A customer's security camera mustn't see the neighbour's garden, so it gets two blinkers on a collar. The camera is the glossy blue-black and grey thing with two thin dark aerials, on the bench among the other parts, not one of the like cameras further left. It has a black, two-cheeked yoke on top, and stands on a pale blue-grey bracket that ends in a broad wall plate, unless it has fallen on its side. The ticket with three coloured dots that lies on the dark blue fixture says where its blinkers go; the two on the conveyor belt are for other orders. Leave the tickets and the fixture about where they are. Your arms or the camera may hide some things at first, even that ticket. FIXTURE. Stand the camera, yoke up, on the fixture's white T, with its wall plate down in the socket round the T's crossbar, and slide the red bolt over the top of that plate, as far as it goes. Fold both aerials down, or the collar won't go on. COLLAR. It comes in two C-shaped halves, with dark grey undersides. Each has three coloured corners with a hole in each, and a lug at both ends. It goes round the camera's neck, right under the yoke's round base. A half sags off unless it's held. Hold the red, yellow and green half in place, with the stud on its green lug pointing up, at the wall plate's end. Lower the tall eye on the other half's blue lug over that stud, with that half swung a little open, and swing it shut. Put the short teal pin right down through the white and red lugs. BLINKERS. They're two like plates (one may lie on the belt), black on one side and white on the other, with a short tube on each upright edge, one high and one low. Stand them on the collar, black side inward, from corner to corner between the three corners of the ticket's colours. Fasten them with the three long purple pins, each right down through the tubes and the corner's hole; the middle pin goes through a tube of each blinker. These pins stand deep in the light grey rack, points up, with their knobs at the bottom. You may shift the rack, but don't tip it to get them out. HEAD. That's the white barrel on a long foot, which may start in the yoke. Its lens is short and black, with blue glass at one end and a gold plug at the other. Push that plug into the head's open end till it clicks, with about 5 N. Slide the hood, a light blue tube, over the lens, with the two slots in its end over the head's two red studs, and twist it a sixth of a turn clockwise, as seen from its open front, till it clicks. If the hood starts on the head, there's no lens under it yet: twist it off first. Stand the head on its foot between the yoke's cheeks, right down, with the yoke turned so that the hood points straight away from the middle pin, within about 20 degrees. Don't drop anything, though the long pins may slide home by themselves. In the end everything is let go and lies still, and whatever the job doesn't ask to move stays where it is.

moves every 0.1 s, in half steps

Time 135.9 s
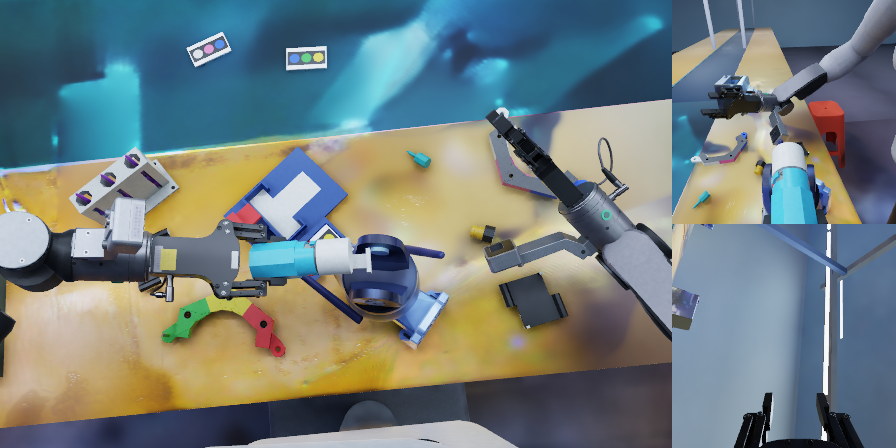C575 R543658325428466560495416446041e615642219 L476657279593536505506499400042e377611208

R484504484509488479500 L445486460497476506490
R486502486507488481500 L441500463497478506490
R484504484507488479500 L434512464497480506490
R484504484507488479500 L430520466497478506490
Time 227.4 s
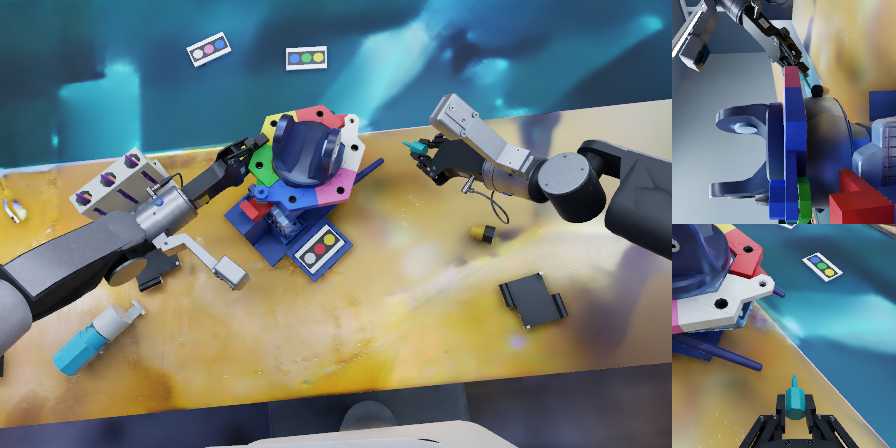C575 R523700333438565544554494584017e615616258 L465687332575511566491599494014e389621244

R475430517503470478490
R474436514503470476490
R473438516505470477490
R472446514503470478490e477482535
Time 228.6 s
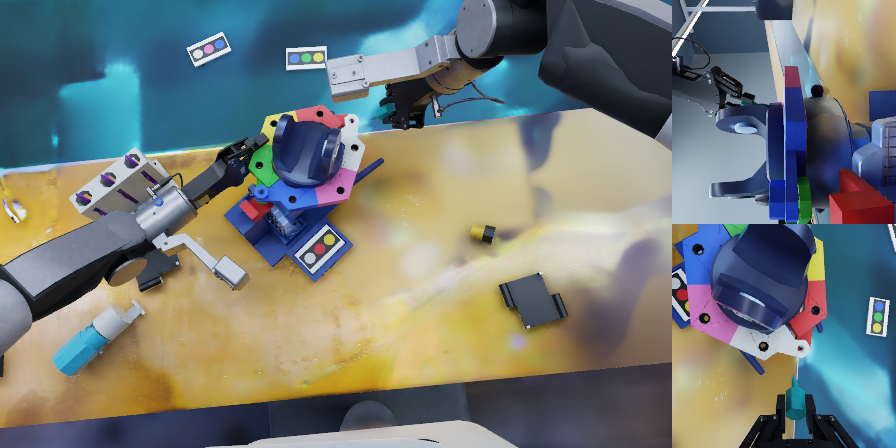C575 R510678337462592512486482597017e595599280 L465687332575511566491599494014e389621244

R476484513503470476490
R476490511502470474490
R476494513502470474490
R474498510501470476490
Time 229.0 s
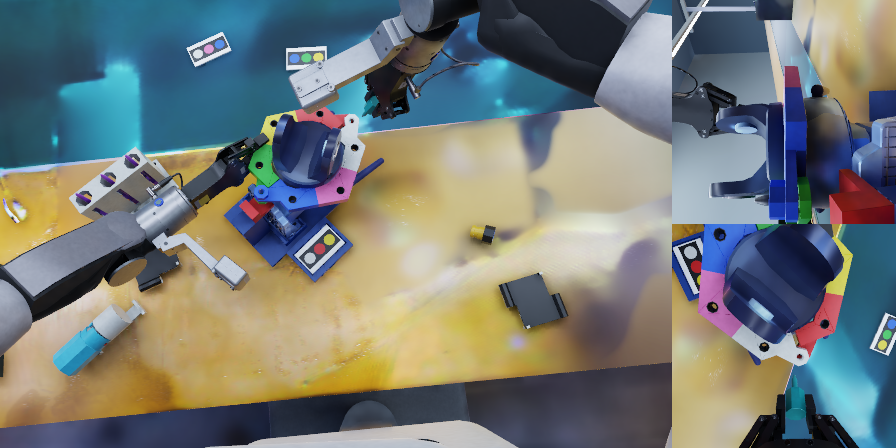C575 R505676339480598505459487590017e579592287 L465687332575511566491599494014e389621244

R476502511501472476490
R478506511501474476490
R480508509501478480490
R485508508502482484490
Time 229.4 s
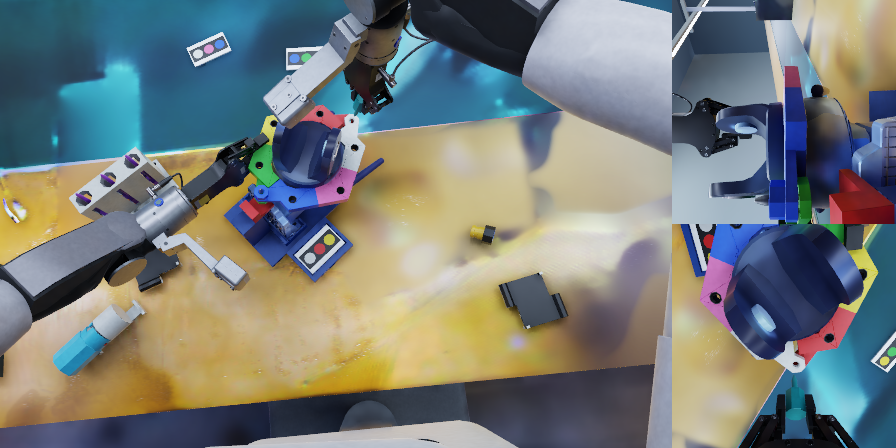C575 R501677341493600503444493582017e566590290 L465687332575511566491599494014e389621244

R491504505501490492490e464480501
R492504503499490492490e464478499
R497502510502486486490
R489506506502484486490
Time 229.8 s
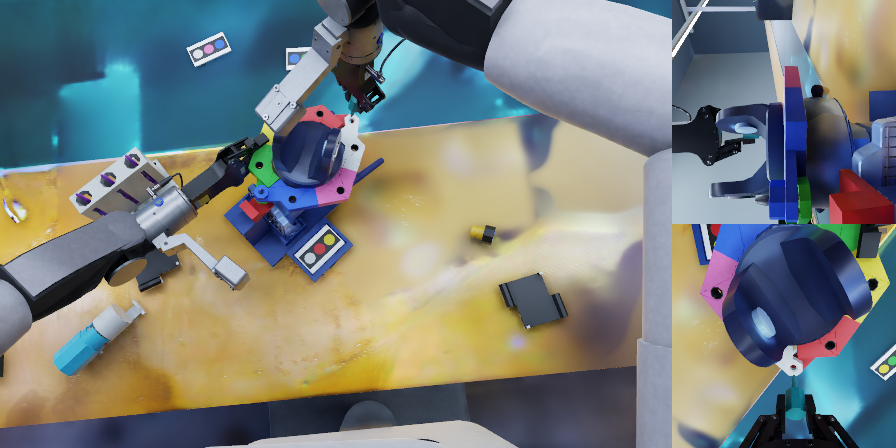C575 R499678342501600503435498576017e557588290 L465687332575511566491599494014e389621244

R489508505502486488490
R494508501501492494490
R498504500e486492498
Re492492499
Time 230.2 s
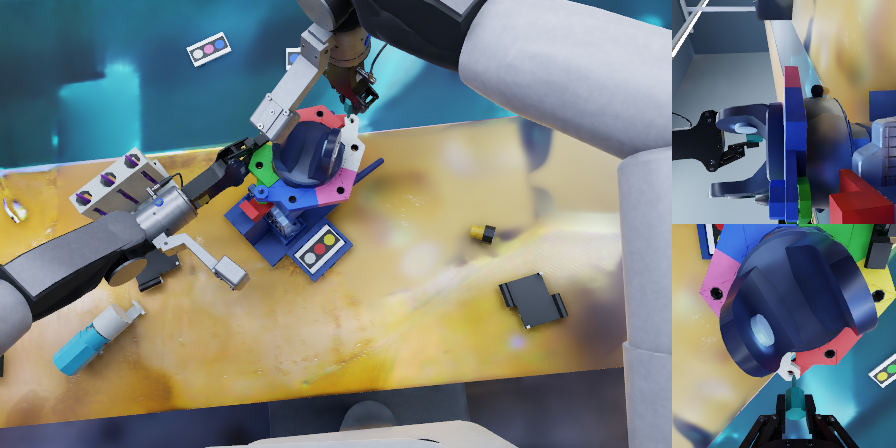C575 R498679342504600503431500573017e553588290 L465687332575511566491599494014e389621244

R503498505
hold
hold
hold
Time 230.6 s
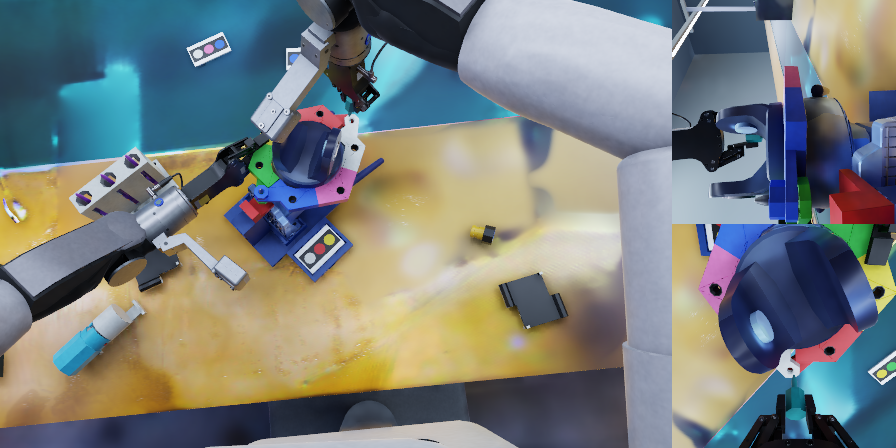C575 R498679342505600504431500573017e553587290 L465687332575511566491599494014e389621244

hold
R503508496509500493490
R503514490518498486490
R500518488511496492490
R497518493
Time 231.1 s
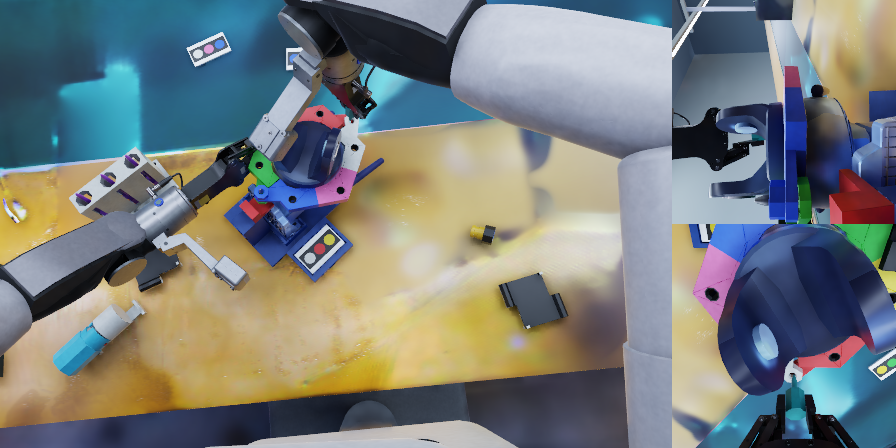C575 R498681341510599512431498572017e552586290 L465687332575511566491599494014e389621244

R498516502
R493514503e480504499
R493514503e482504499
R496514501
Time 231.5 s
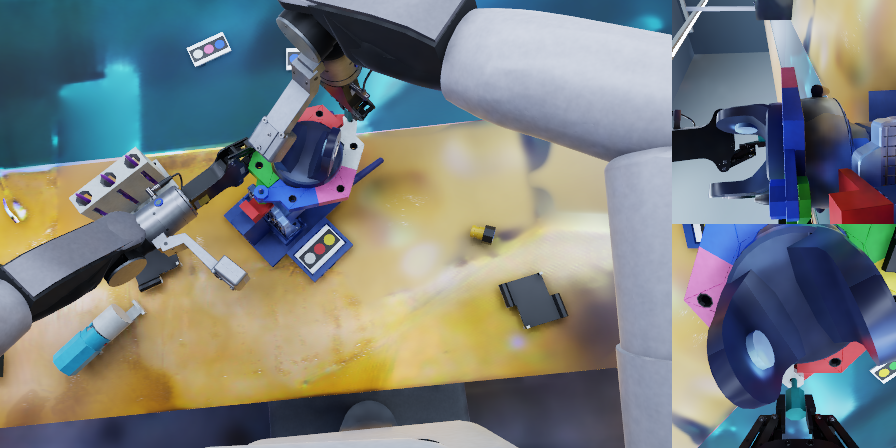C575 R497684342510599512431499572017e550587290 L465687332574511566491599494014e389621244

R498516500
R498520500
R498524498
R499524496
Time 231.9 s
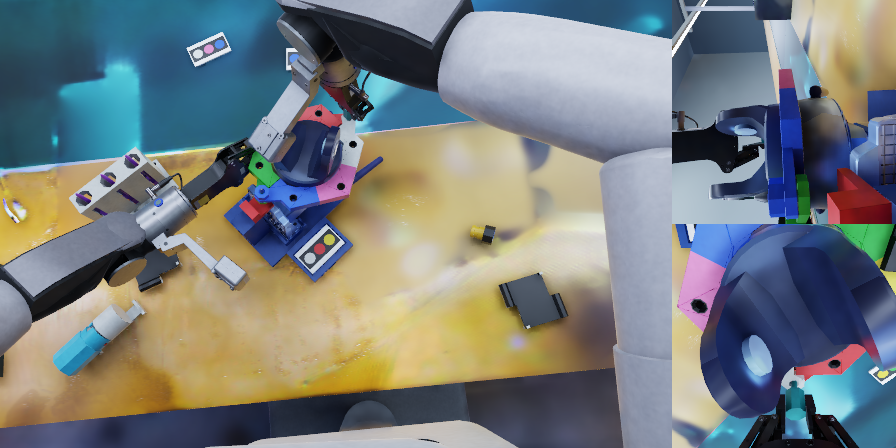C575 R497685342510599512431498572017e549588290 L465687332574511566490599494014e389621244

R499518494
R499516494
R499516494
R499516494
R499516494
R501516494
R501516494
R499516494
R499516494
R501516494
R501516494
R499516494
R499516494
R501518496
R500520500498496500490
R500520498
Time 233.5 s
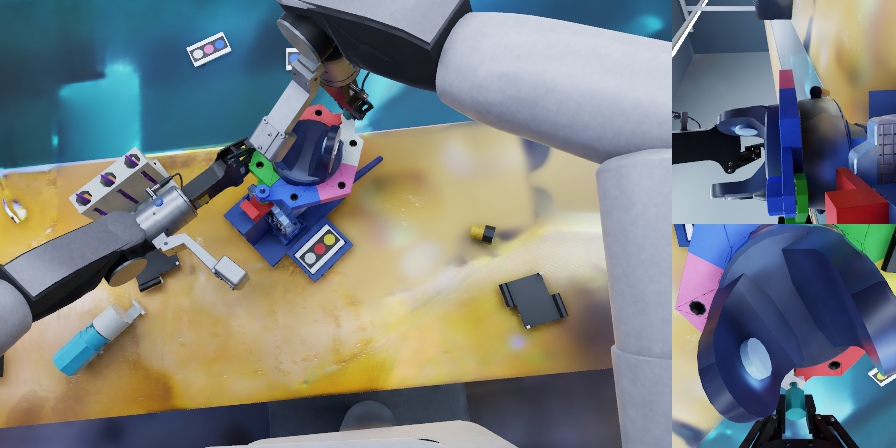C575 R497686343510599512430498572017e549588290 L465687332574511566491599494014e389621244

R501518496
R501516494
R501516494
R501516494
R501516494
R501516494
R501516494
R501516494
R501516494
R501516494
R501516494
R501516494
R501516494 L500502500500502500514
R501516494 L500502500500502500512
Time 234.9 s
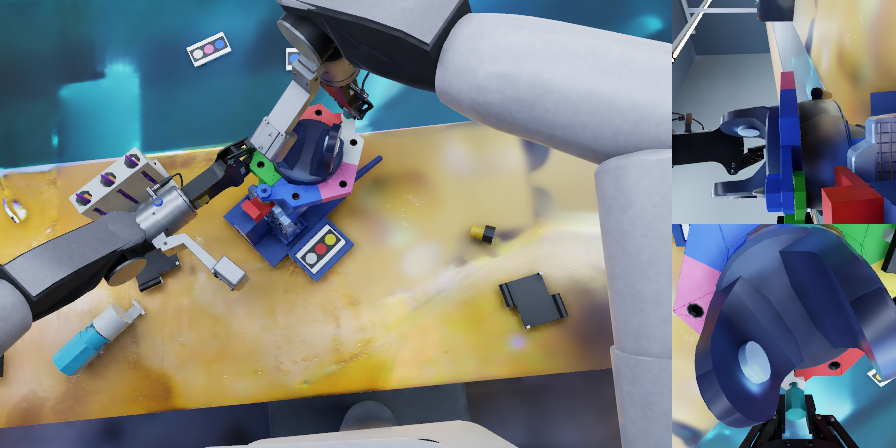C575 R497687343510599512430498571017e549589290 L466687331575510565492600494021e389621244

R501516494 L498504502500500502509
R501508496 L491508505
L491508505
L492508503
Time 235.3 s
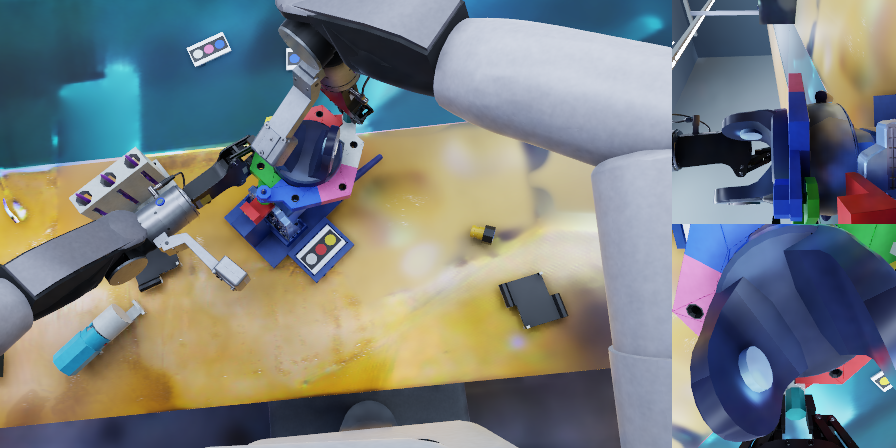C575 R497688342510599512430498571017e549589290 L466686332576510565492600495025e389621245

L492508503
L494506501
L496506499
L498504500
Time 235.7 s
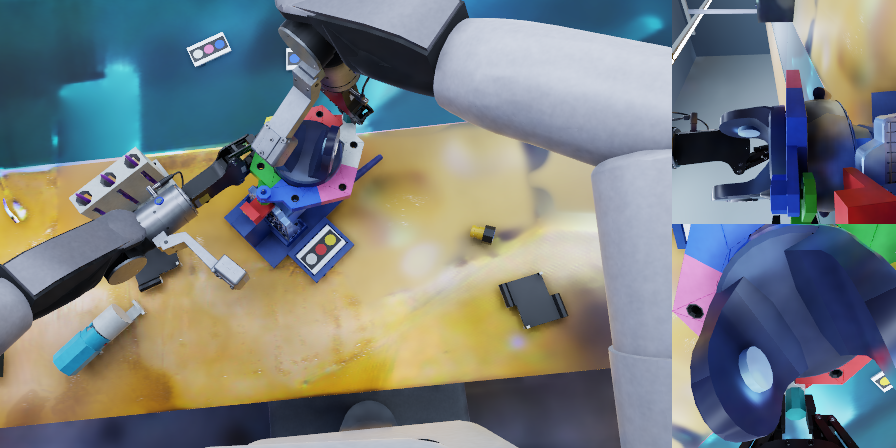C575 R497688342510599512430498571017e549590290 L466687332575510565491599495025e389621245

hold
hold
hold
R500502500
R500504500
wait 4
R500500500500502500514
R500500500500502500512
R498500500500500500509
R498498502
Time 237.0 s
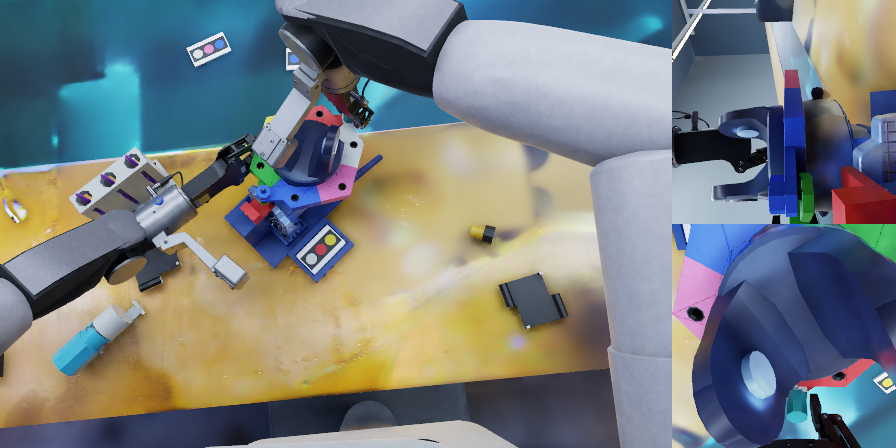C575 R497689342510599512430499571027e549590290 L465687332575511565491599494025e389620244

hold
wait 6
R496470497500500500528 L479498481
R495442493500500500528 L457494462
R520450477497504506517 L452494457
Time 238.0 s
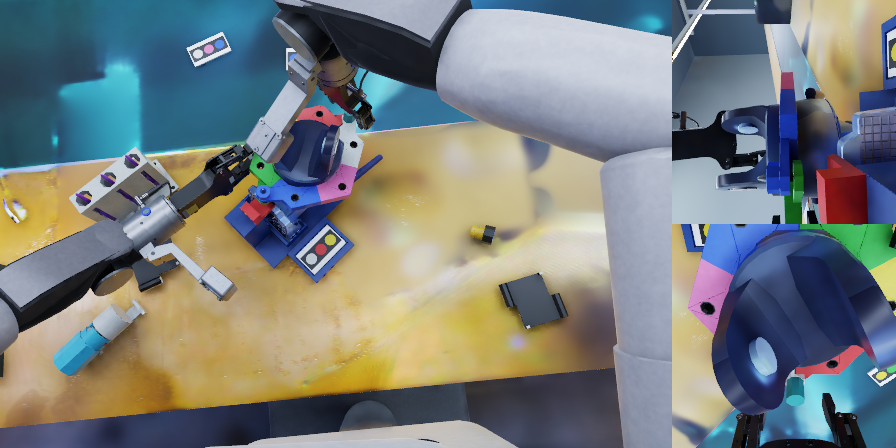C575 R496684341510599511430499571052e549587290 L461687328575511565490599494025e387619241

R546476462495508509500 L457490463500500502500
R557490458495508509500 L464490469
R555494457495508509500 L464490481498496512500
R557498454492508511500 L468492485497496520500
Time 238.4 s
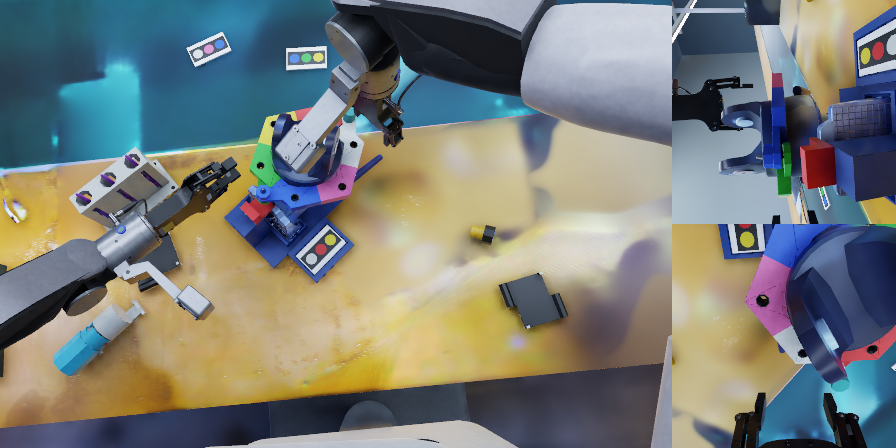C575 R506680334504600508434497575054e565581289 L453687321574516566486599492025e382615234

R561502454492508511500 L467484489499496522500
R541502469495506505500 L480488495500496514500
R541504469493506505500 L482486497500496514500
R548506460493508509500 L477492493497496520500
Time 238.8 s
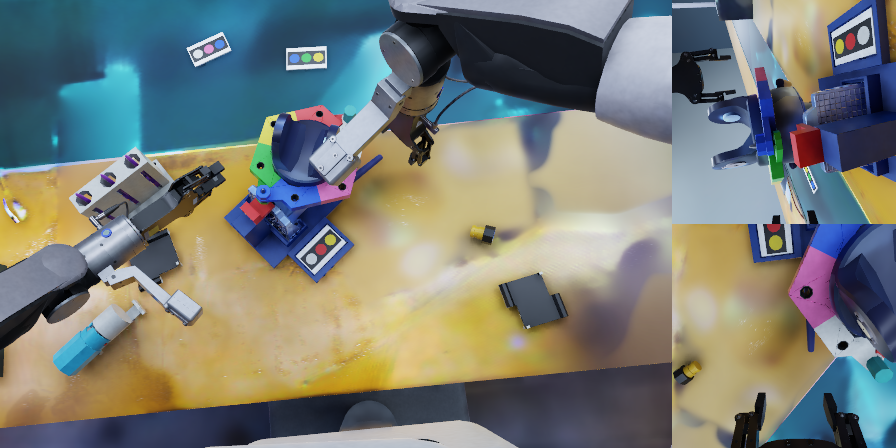C575 R515680326498600504438496578054e577580285 L448686319569527567473596490025e379610228

R561508454492510511500 L469486493499496522500
R541506468495506507500 L482486495500498512500
R539506469495506505500 L482486497500496512500
R548510460495506509500 L477492493497496520500
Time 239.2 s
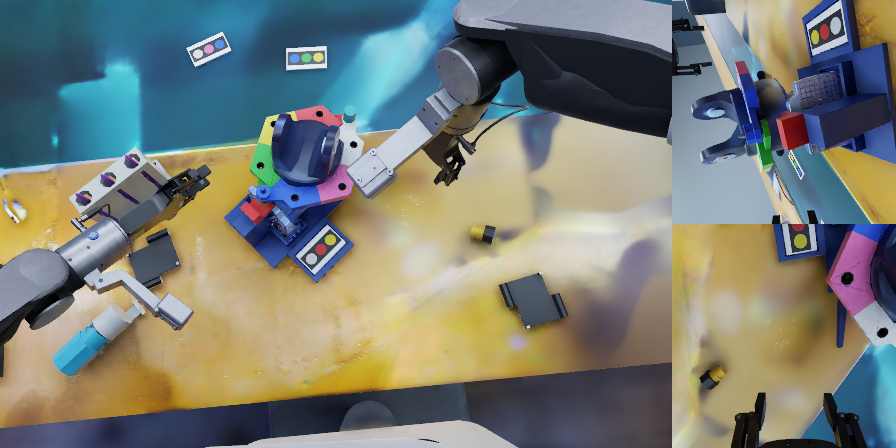C575 R525682319491600500443495582054e591581279 L442686317562539568459590486025e377605220

R561512454492508511500 L471488492499496522500
R541508468493506507500 L482486497500498514500
R537510469495506505500 L482486499500498514500
R546512460495506509500e563532455 L476488497499496520500
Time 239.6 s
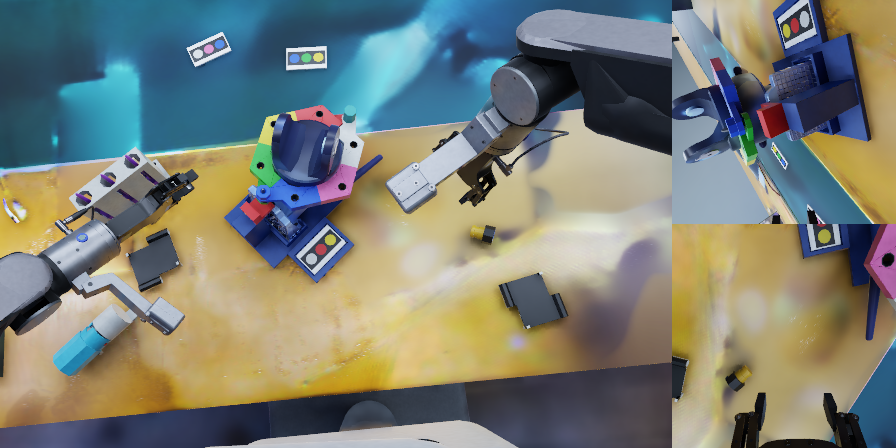C575 R535684312485599497447495585054e603583272 L437686316554549569447583483025e376603214

R559516452492510511500e575542440 L473486494499494522500
R535512467493508507500 L484486498500498512500
R533514466493506507500 L484484498502498512500
R546518458493506509500 L475488494499496520500
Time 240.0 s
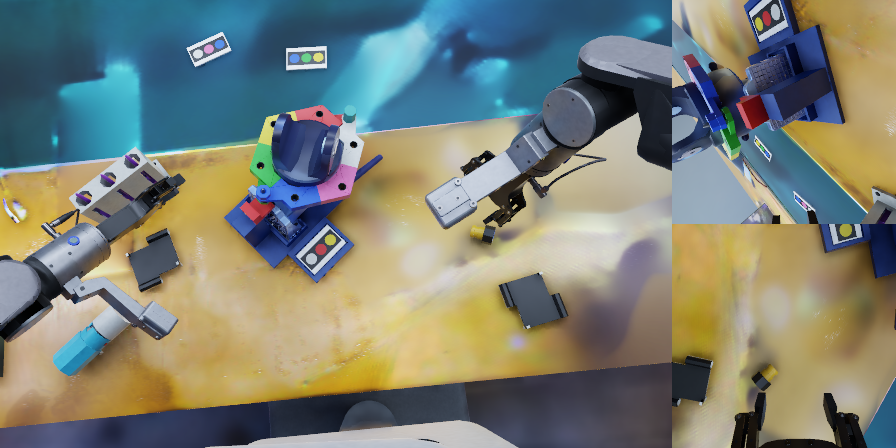C575 R542686306480598494451495587054e612588264 L432685314546555569438576480025e375602209

R559522452492510511500 L473486494499496522500
R535512467495506507500e535530451 L486486500500498514500
R535512467493506507500e531532450 L486486500500498514500
R542518460493506509500 L477488495499498520500
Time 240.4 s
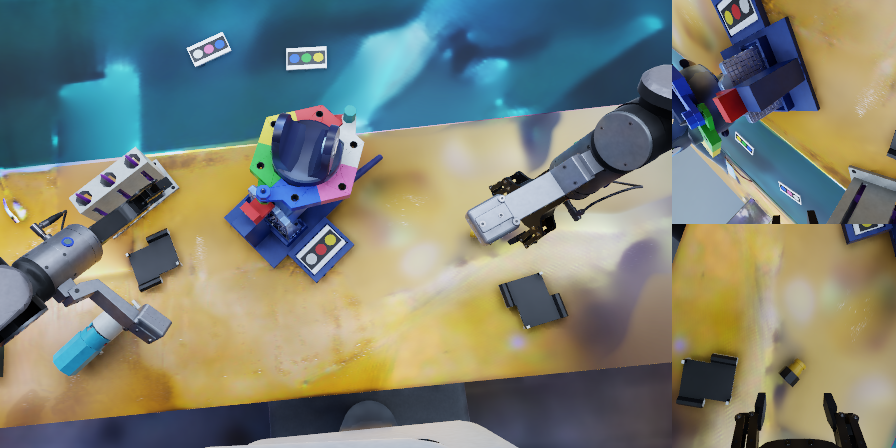C575 R552689298473596491456495590054e621594251 L426684312535564569428565476025e376601204

R555526451493510509500 L473486494499496522500
R535518467493506507500 L484488498500498512500
R535518467493506507500 L486488498500498512500
R546522462493508509500 L475490494499496520500
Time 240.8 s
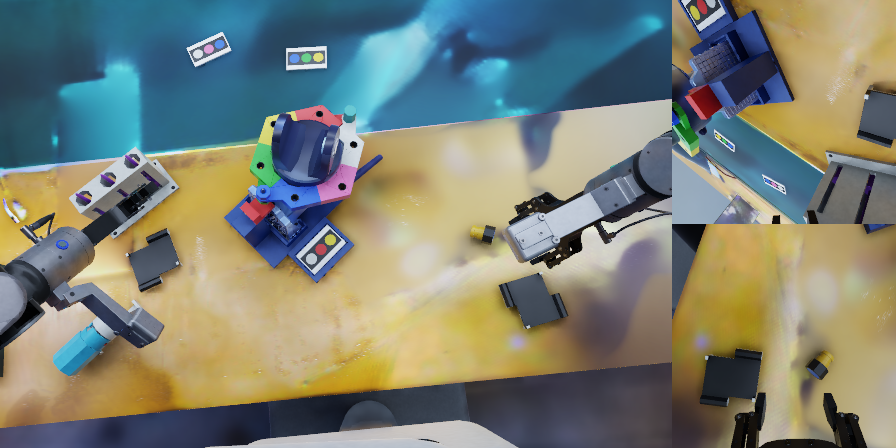C575 R561693292467594489460496592054e626598240 L421684311524569568421555473025e376601200

R555530451491510509500 L473486494499496524500
R537520469495508505500 L484488500500498514500
R537520469495508507500 L488488498500498512500
R546524462493506509500 L477490495499496520500
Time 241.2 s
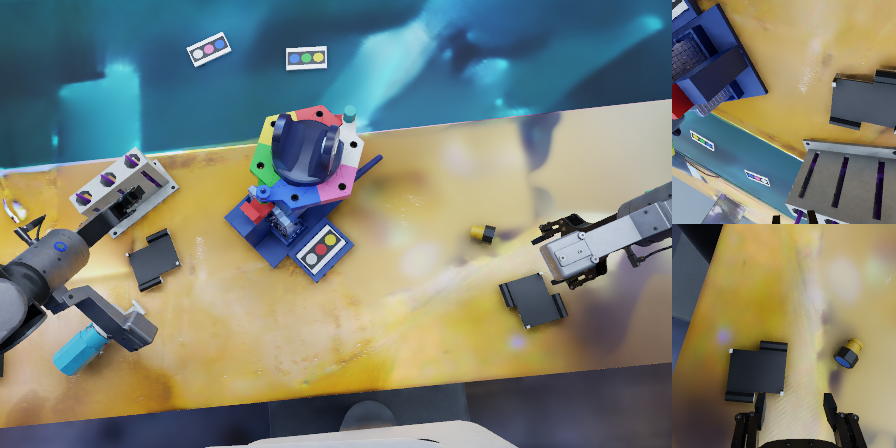C575 R568696286462592488464497593054e628601230 L417683309514572567416545470025e376601199

R557532454491510509500 L473488494499496524500
R535522469495506505500 L484488498500500514500
R537522469493506505500 L486488498500500512500
R544526462493506509500 L474490496499496520500
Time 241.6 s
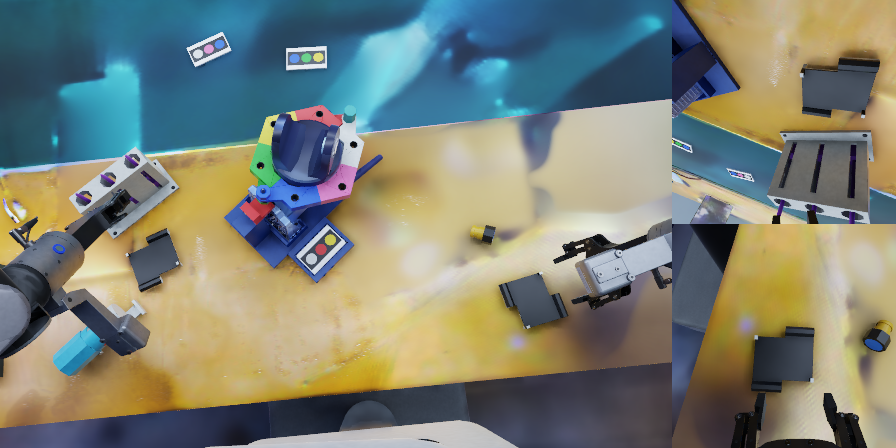C575 R578701279455588486468499595054e629603222 L411683307501575566411530466025e376600197

R551530457493510507500e501490478 L476490497499496520500
R535522469493508505500e501486490 L488490498500498514500
R520516475494502501500 L480488497499498518500
R506508489 L473488494499498524500
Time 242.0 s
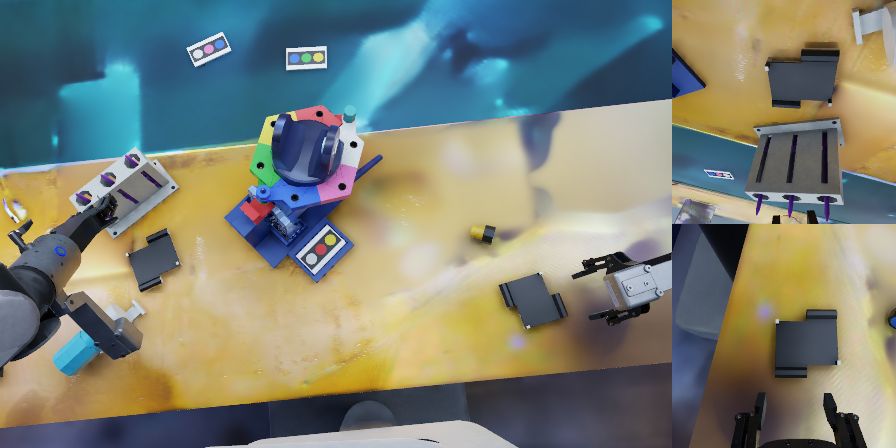C575 R584704274452587486472501596054e629602220 L405682306487575564409516463025e376600198

R501502494 L477490495497498522500
R499502494 L492492499499498510500
R499502496 L494492501501500508500
R499502496 L488492498500500512500
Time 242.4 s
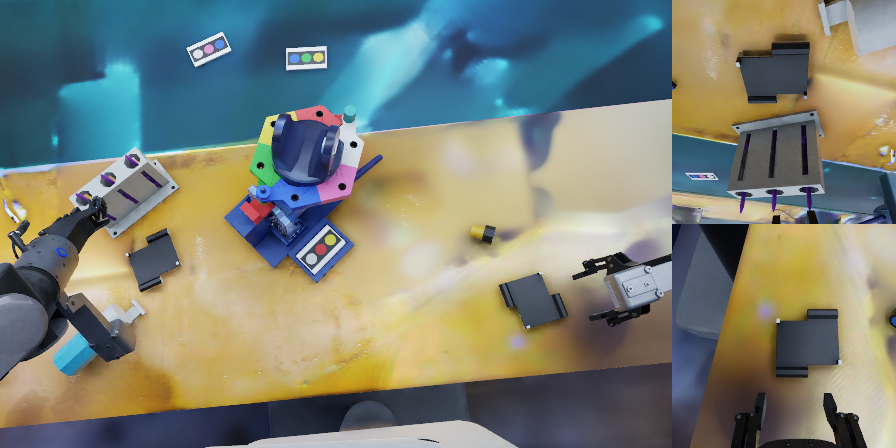C575 R584705274452587486472501596054e629602219 L401681305479575563408507461025e376600198

L488494498498498512500
L492496497499498510500
L492496499501500510500
L490496497499500510500
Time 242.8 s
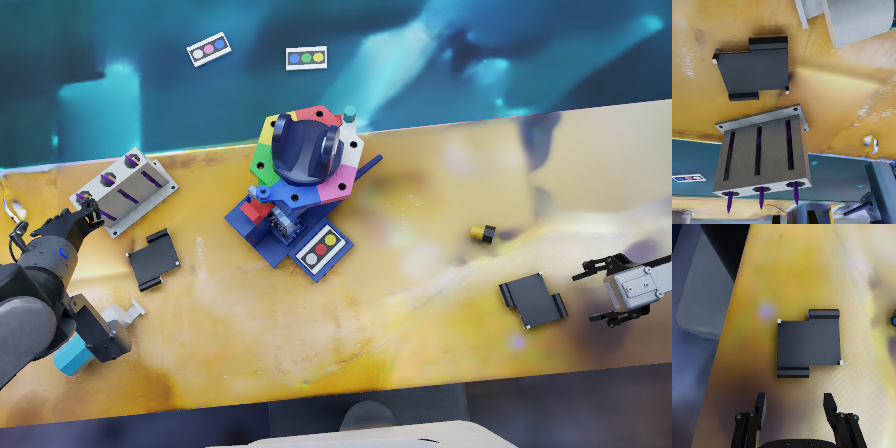C575 R584705274452587485472501596054e629602219 L398680304471573562409499459025e376600199

L492498497499500508500
hold
hold
L504500501
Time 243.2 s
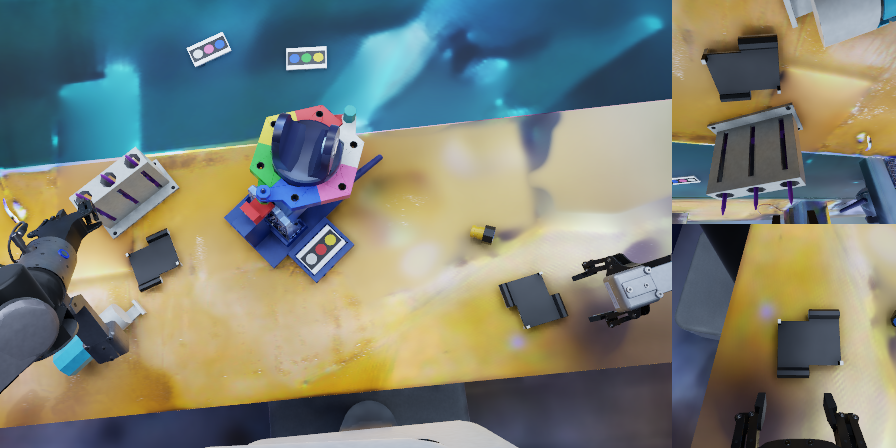C575 R584705274452587485472501596054e629602220 L397680304470573562409496459025e376600200

L504500501
hold
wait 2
R490516497 L494514513
R481528493 L489524523
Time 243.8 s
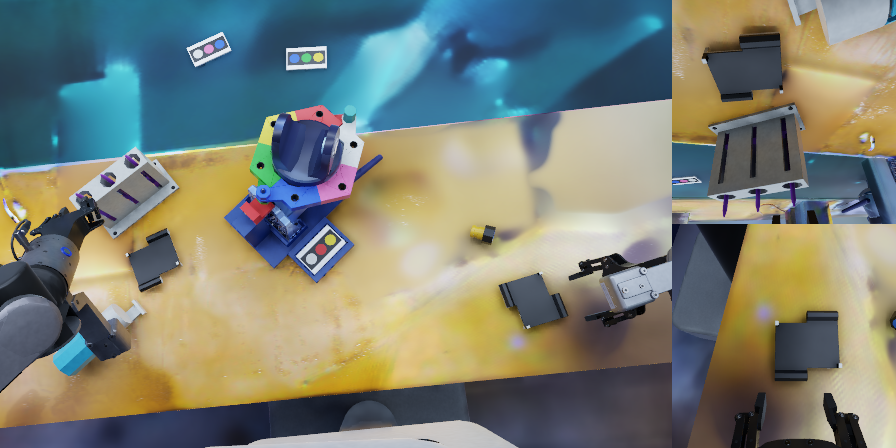C575 R582707274452586486472500596054e629602221 L397681305470572562409496460025e376601202

R483530490 L484526524
R487524492 L487522518
R491520495 L490518515
R495516495 L492514513
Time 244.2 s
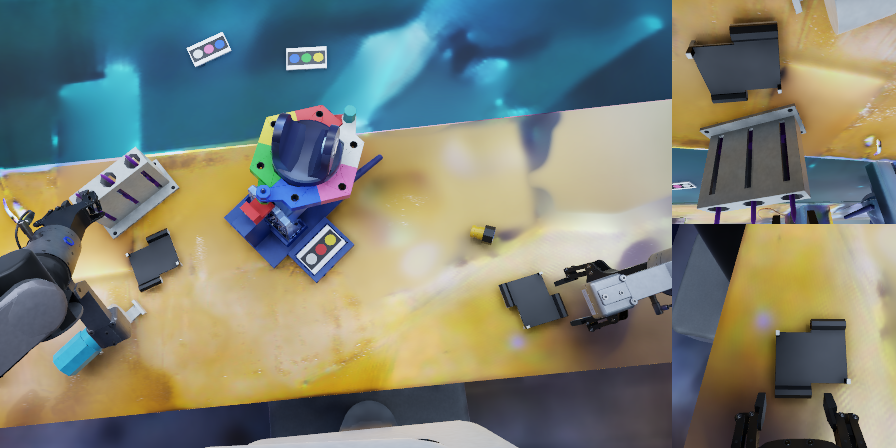C575 R579711273452586485472500596054e629602224 L395685309470573562409496460025e375601206

R496514497 L494512511
R500510498 L497508508
R500510498 L497508506
R500512500 L495508507
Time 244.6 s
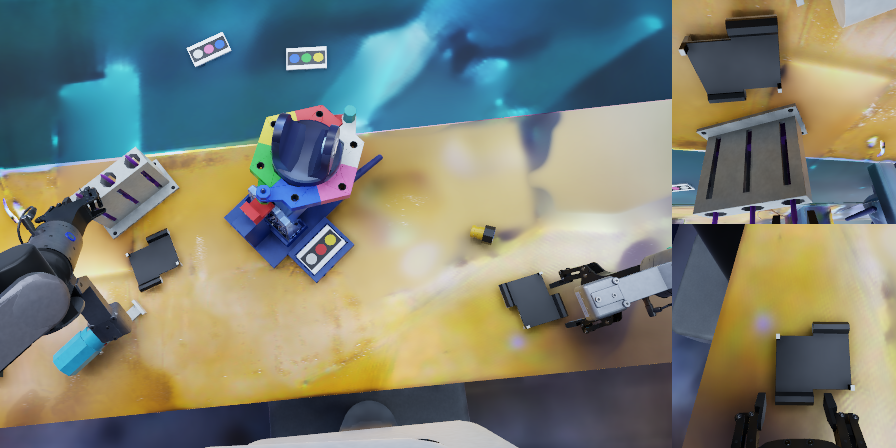C575 R578713272452586485472500596054e629602226 L394687311470572562409496460026e375601208

R498514498 L495510509
R498512498 L495510507
R502506498 L497506504
R504502501
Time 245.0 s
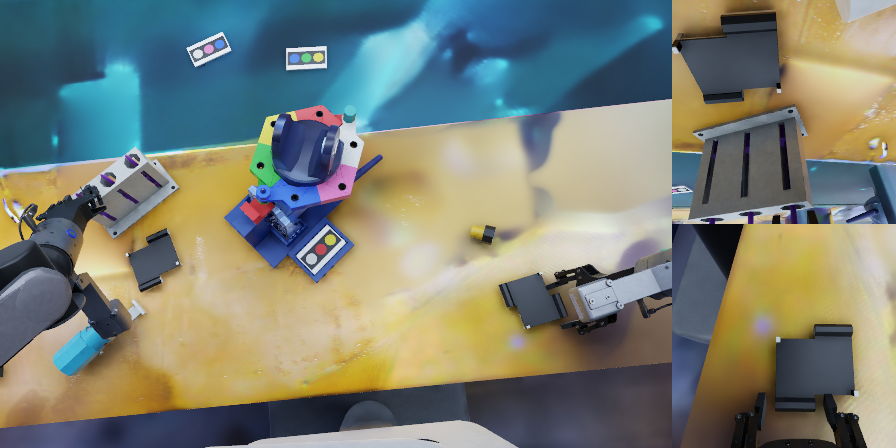C575 R577715272452586485472501596054e629602227 L393688312470572562409496460026e375601210

R504502501
R506502501
R506502501
hold
hold
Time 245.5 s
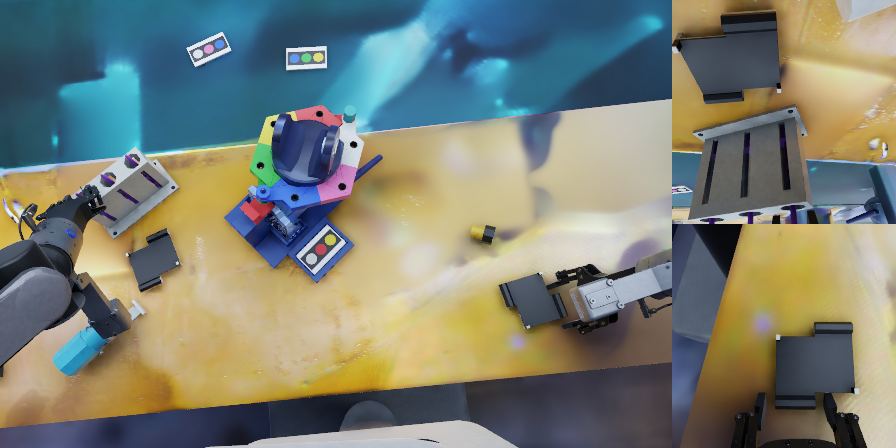C575 R577715272452586485472501596054e629602227 L393688312470573562409496460026e375601210

hold
R500500500498500500460 L500500500500500500474
R500500500498500500460 L500500500500500500475
R500500502500500500460 L500500500500500500486
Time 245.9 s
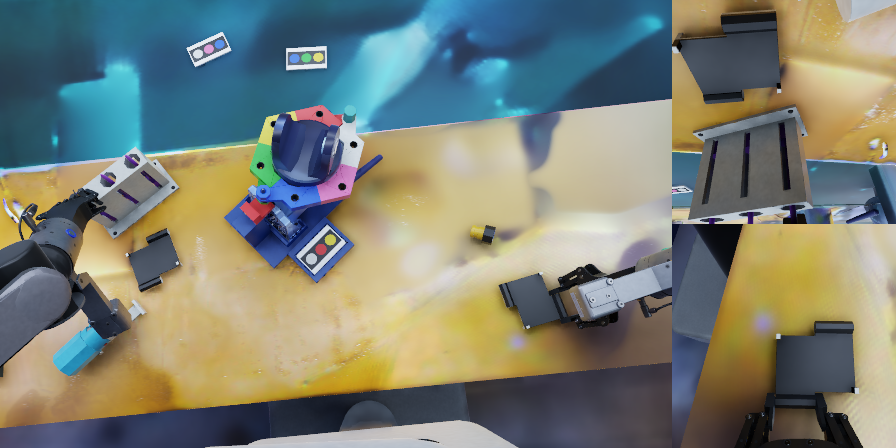C575 R577715272452586485472501596037e629602228 L393688312470573562409496460005e375601210

R500500500500500500464
R500500500500500500464
R500500500500500500464
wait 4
R489466506506498501490 L500460500
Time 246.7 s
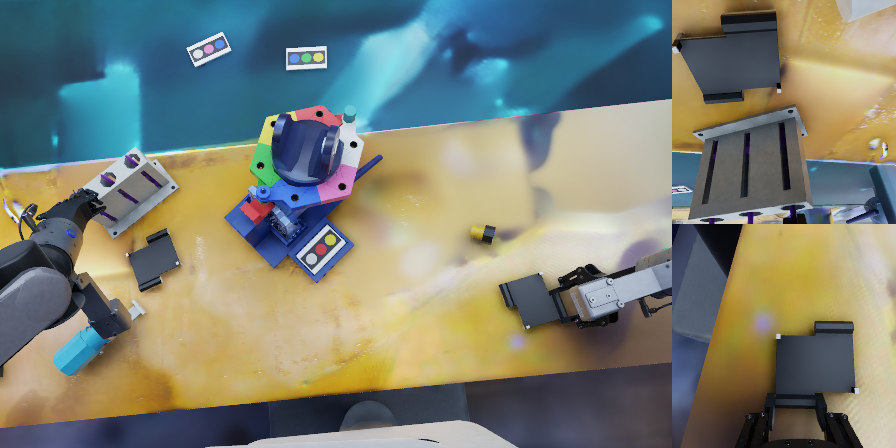C575 R577715272452586485472501596037e629602228 L393688312470573562409496460005e375601210

R480432513510494503490 L500420500
R461436531519490507490 L497404508
R452462540525486508490 L499410510
R453476530521486507490 L499426508
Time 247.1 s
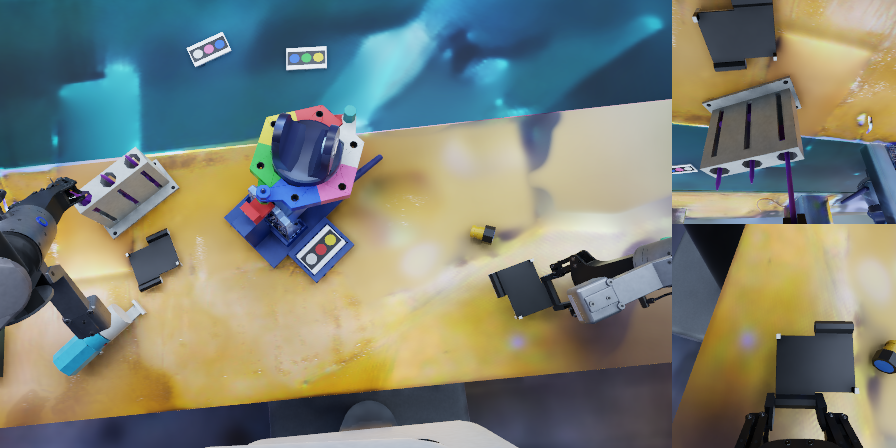C575 R571705277450586492465489593037e629602221 L394672311470574561409496460005e376600203

R453476530521486507490 L502428502
R449474533523484509490 L505424497
R454476528519486509490 L506432499
R451476529521484507490 L523468483501494494496
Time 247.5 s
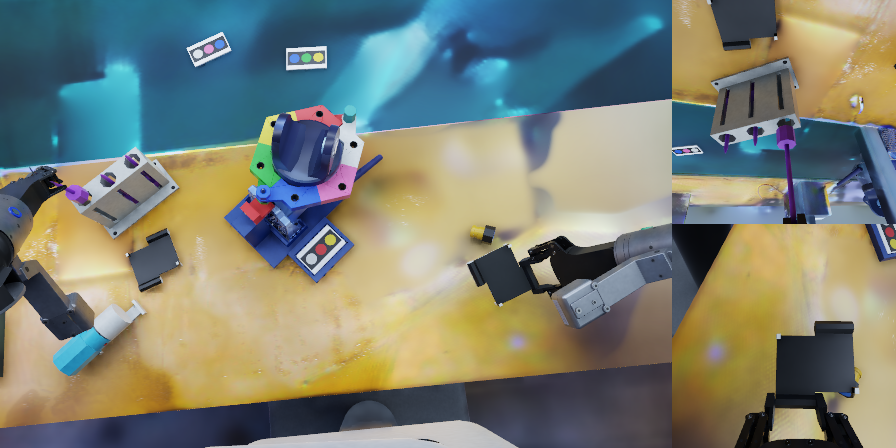C575 R562701283447584500457473586037e629602223 L395661310470574560409497459005e376600200

R444472536527482508490 L540498463498488488496
R456478526519486507490 L533504470497494492496
R456478524517486507490 L523512479496490485496
R445474534525482508490 L521524479493482477496
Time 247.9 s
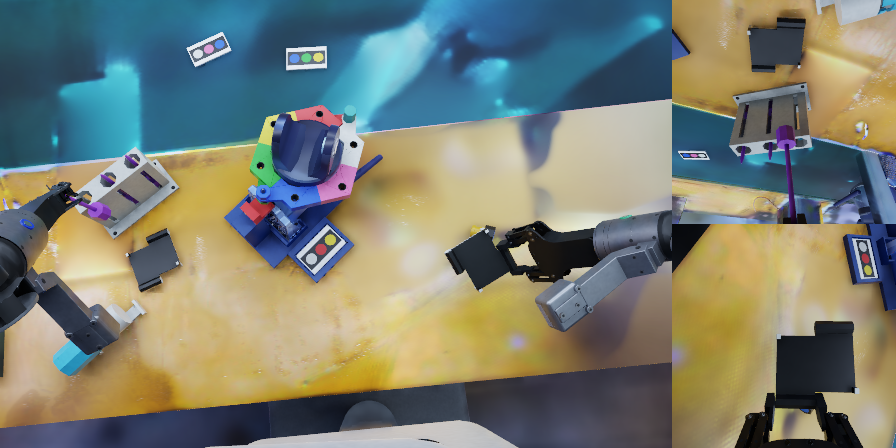C575 R554697288443582506451460578037e629602226 L401662304473578557412504452005e376600199

R454476526519486507490 L514518486494486483496
R456478524517486507490 L514520484494486483496
R447474533525482508490 L519526479493482477496
R456478524519486507490 L514520484494486483496
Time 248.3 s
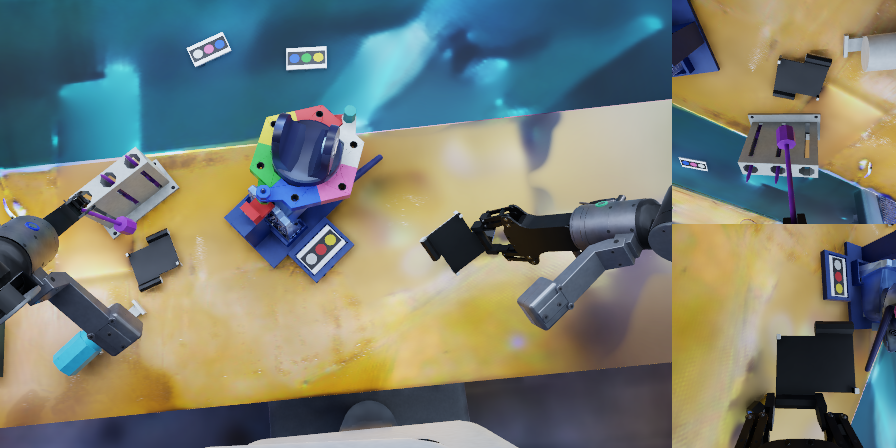C575 R544692295438577513445445563037e628602232 L406667300480585549421516441005e376600199

R456478522517486507490 L514520484494486483496
R447474533523482507490 L521528479491482477496
R456478524519486507490 L514522484492486483496
R458478524519486507490 L512520486494486483496
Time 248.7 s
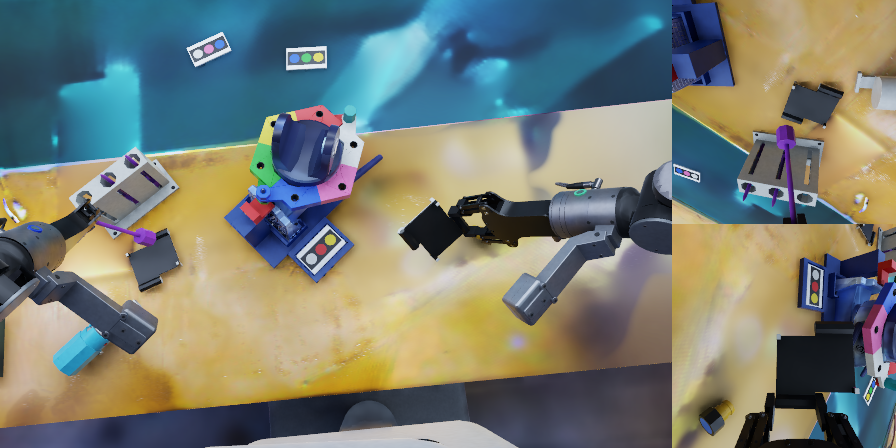C575 R535688300433572518442434549037e627601237 L410672297487589543431523432005e376600199

R447476533523484507490 L521526481493482477496
R458482524517486507490e492510525 L512522484494486483496
R483492508506494503490e497512506 L515524482492484483496
R499502496 L523530477490478474496
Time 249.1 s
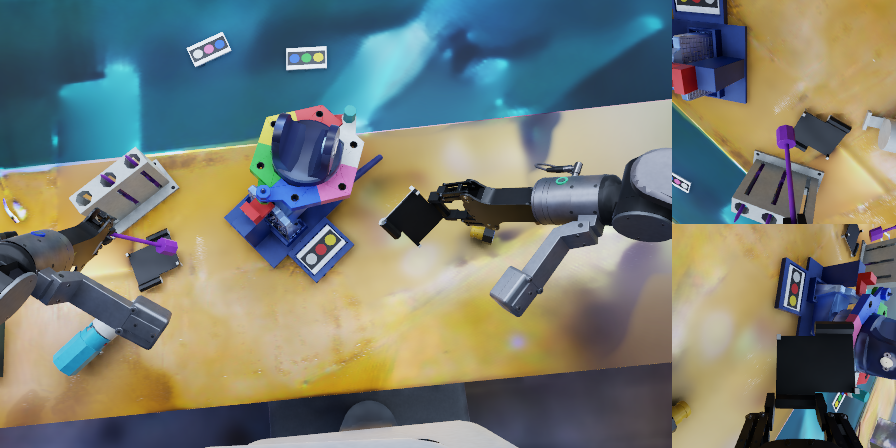C575 R529685304429568519442428538037e625602242 L414677293497593537444529422005e376601198

L526534473490478470496
L524534473490478470496
L522536473490476470496
L522536473490476472496
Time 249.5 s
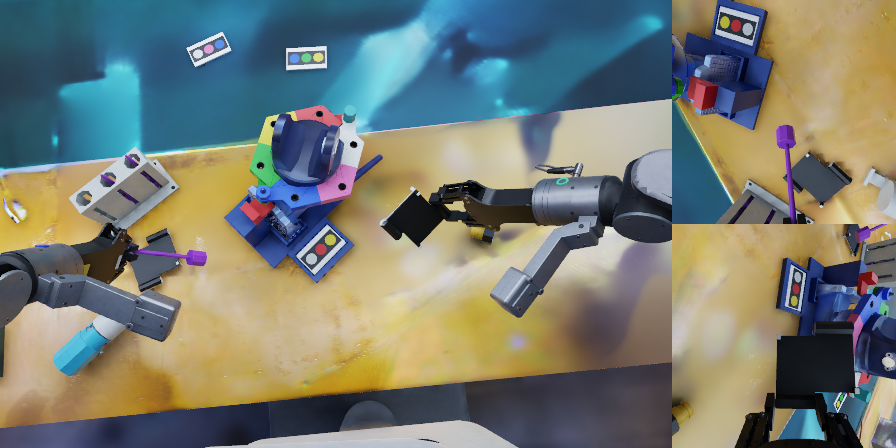C575 R529685304429568519442428538037e625602241 L420684288513594532465534413005e376601196

L522536471488476472496
L524536473488476470496
L522536473490476470496
L522536471490476472496e501488494
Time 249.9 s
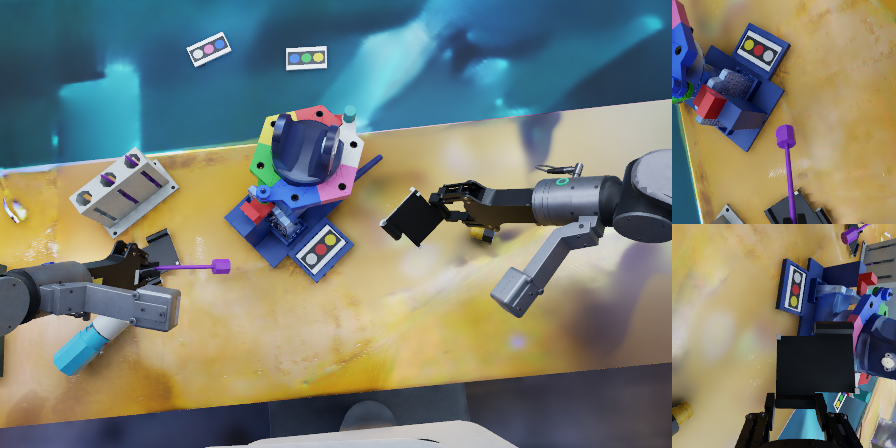C575 R529685304429568519442428538037e626602241 L426690283528591529489533406005e377600194

L524536471488478472496e500488498
L523540467488478472496
L524538471488478470496
L525538469488478470496
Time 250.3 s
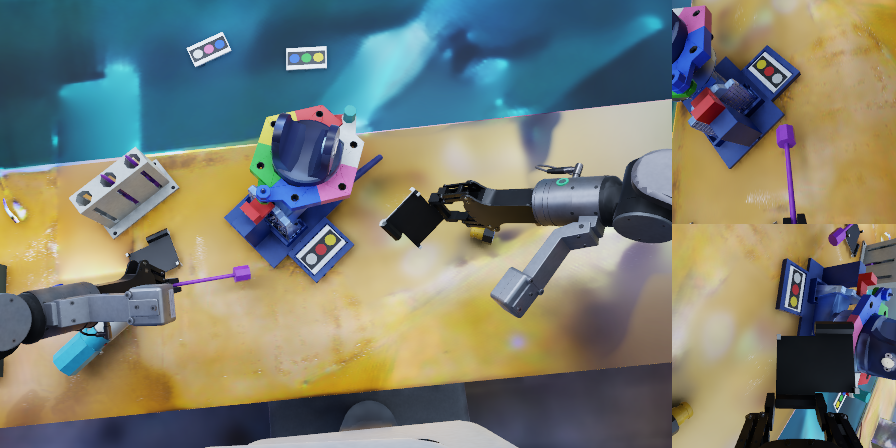C575 R529685304429568519442428538037e626602241 L432697278544585528512526404005e377599194

L524536471490478470496
L525536469488478470496
L522536471488480474496
L520530475491482478496
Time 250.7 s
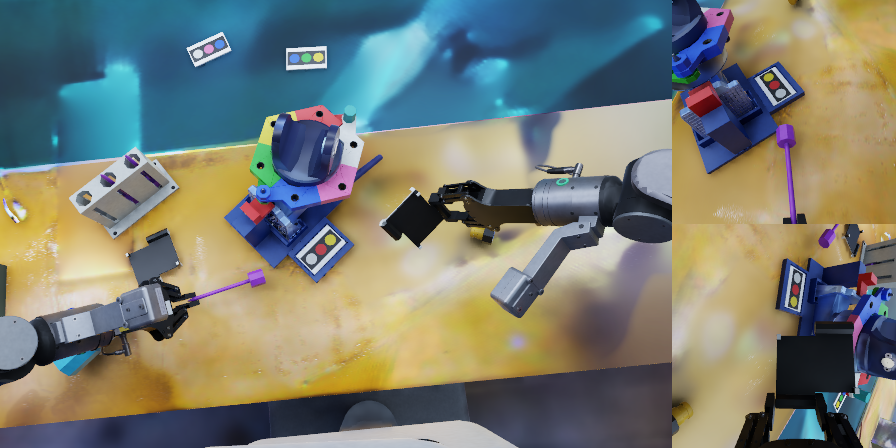C575 R529685304429568519442428538037e626602241 L436703274555578530529516406005e377599196

L517524478492486483496
L508516485495494491496
L507512491497496492496
L509510493497492490496
